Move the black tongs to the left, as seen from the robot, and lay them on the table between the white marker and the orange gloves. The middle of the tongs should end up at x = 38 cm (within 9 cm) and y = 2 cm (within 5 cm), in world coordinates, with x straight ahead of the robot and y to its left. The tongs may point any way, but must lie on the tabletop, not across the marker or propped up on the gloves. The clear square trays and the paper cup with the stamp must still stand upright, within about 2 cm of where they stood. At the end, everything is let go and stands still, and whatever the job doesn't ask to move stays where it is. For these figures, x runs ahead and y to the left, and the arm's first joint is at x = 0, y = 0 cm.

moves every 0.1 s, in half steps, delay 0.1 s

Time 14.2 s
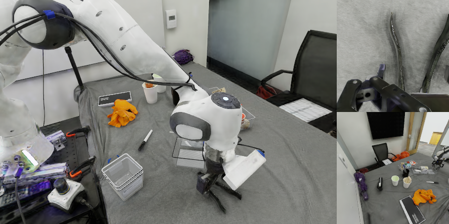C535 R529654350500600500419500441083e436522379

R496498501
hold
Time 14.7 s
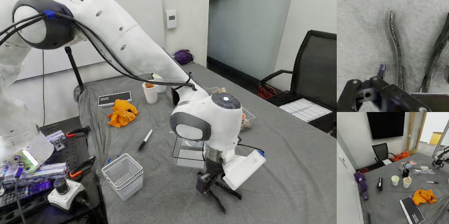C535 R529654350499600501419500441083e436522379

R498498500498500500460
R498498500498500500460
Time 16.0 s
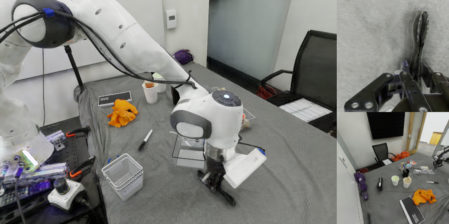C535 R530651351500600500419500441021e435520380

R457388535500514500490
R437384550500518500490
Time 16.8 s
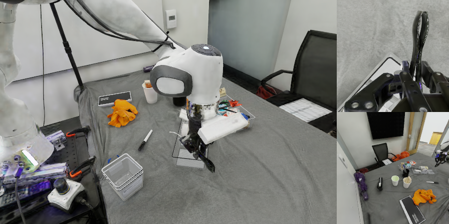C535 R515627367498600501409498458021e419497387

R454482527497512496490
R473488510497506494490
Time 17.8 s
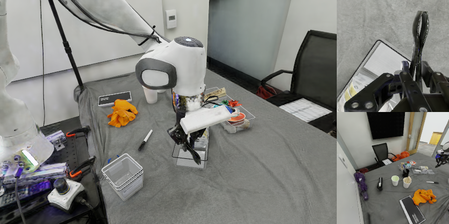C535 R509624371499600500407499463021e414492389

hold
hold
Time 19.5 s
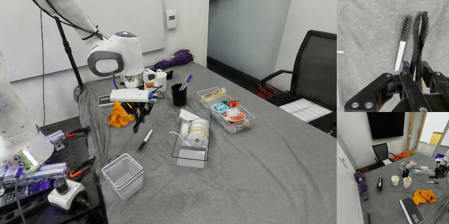C535 R459631421500600500402500521021e388478398

R453596550500518500490
R473604536500512502490
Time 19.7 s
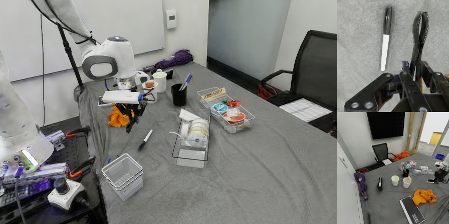C535 R453636426501600500403501525021e390480401

R491602524500508502490
R500596516500506502490
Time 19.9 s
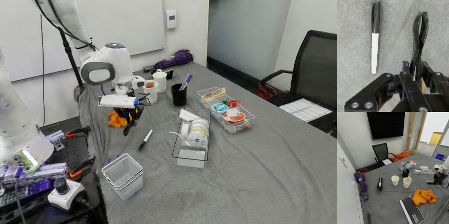C535 R451642428501600500404501527021e394482405

R510580513
R518564509
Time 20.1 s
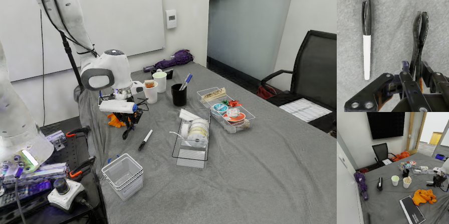C535 R449648428501600499404501528021e398485408

R522544509
R524530509
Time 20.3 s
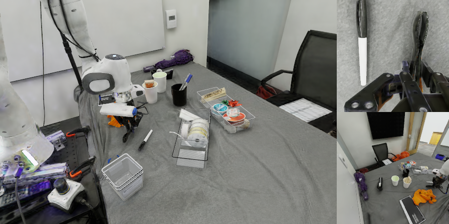C535 R449651428501600499404501528021e401487410

R522520509
R520516509
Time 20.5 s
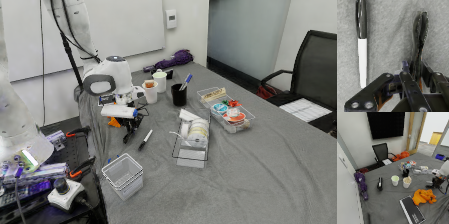C535 R449652428500600499404501529021e402488410

R517516507
R517516507
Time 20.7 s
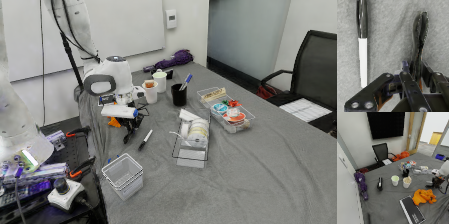C535 R450652428501600499404501529021e403488410

R515514506
R510512502
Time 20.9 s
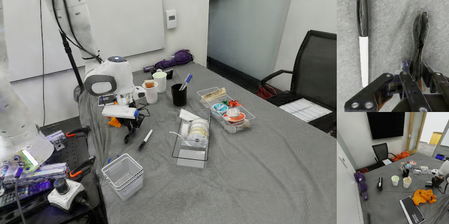C535 R451653429500600500404500529021e404489410

R506508501
hold
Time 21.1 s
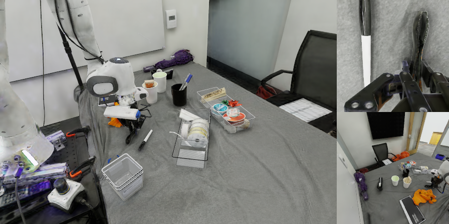C535 R452654429500600500404500529021e405490411

hold
R498496500
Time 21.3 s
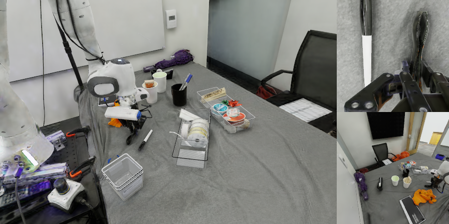C535 R452654429500600500404500529021e405490411

R496496501
R496496501
R498496500
R498496498
R498496498
R498496498
R498496498
R498496498500500500540
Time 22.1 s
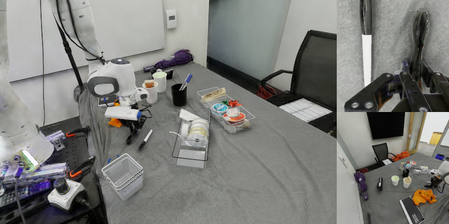C535 R452654429500600500404500529021e405490411

R498496498500500500540
R498496498500500500540
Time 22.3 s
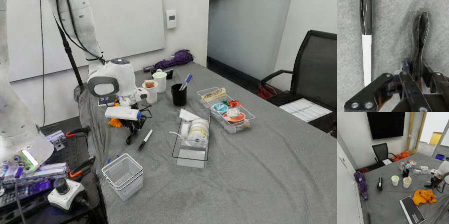C535 R452654429500600500404500529030e405490411

R498496498500500500534
R498496498500500500525
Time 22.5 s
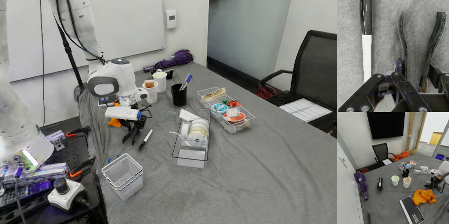C535 R452654429500600500404500529048e405490411

R498496498500500500516
R496496499500500500507
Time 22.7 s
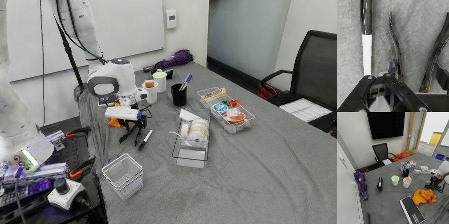C535 R452654429500600500404500529065e405490411

R496496499
R496498499
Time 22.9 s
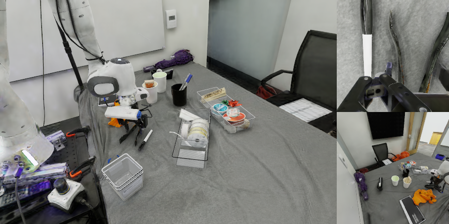C535 R452654429500600500404500529065e405490411

hold
hold
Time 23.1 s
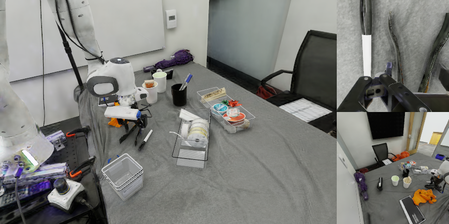C535 R452653429500600500404500529065e405489410

R500478500
R500454500
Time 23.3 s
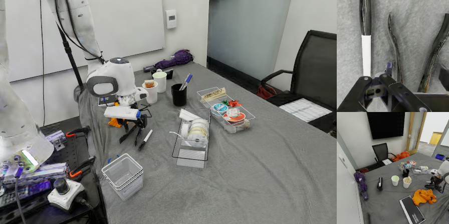C535 R452653429500600500404500529065e404489410

R500418500
R498388500
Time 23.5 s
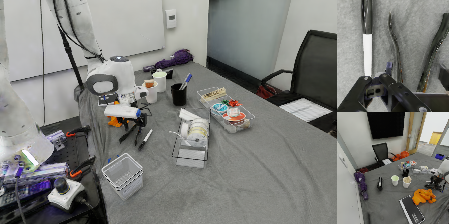C535 R452650429500600500404500529065e401487409

R496368501
R494360499
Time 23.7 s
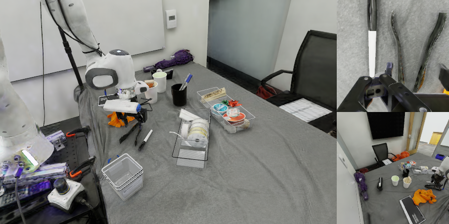C535 R453641429499600501404499528065e394482405

R491368497
R491380495
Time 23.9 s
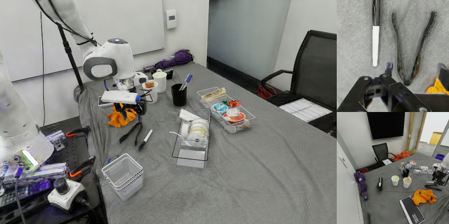C535 R453631430499600501404499527065e386478400

R491400493
R495416493
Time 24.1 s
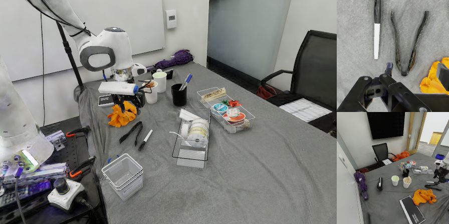C535 R452623430499600502404498527065e378476394

R497446490
R500472490496504499500
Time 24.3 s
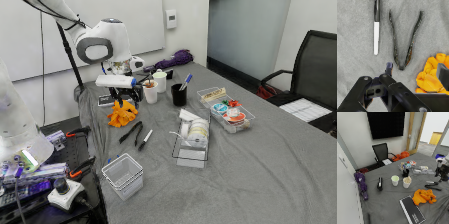C535 R451617431499600503404498527065e374474391

R504492487494504499500
R506502487494504499500
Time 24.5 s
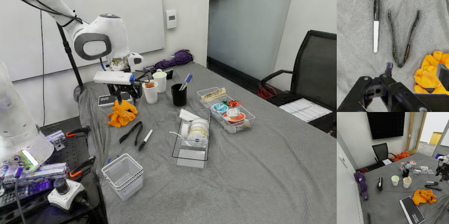C535 R451616431499600503404498527065e372474389

R508504489493504497500
R510502488493504497500
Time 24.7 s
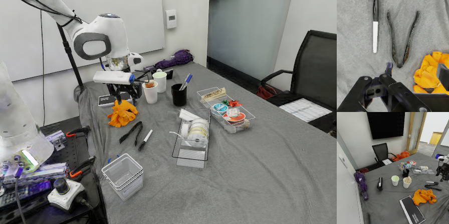C535 R451616430499600502404498528065e372474389

R509502491
R507502495
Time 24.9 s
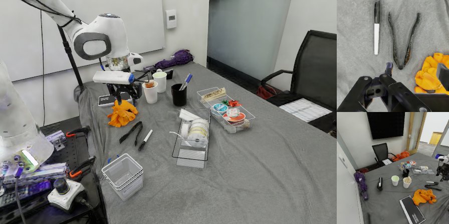C535 R451616429500600501404499529065e372474389

R506502499
R506502501
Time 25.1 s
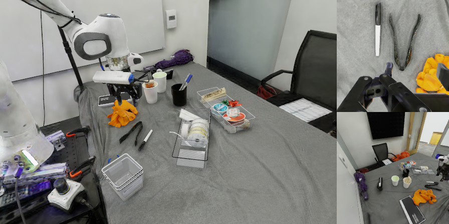C535 R451616429500600500404500529065e372474389

R504502501
R504502501
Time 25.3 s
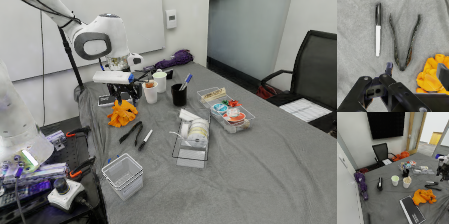C535 R451616429500600500404500529065e372474389

R504502501
R504502501
R504502501
R504502501
R504502501
R504500501
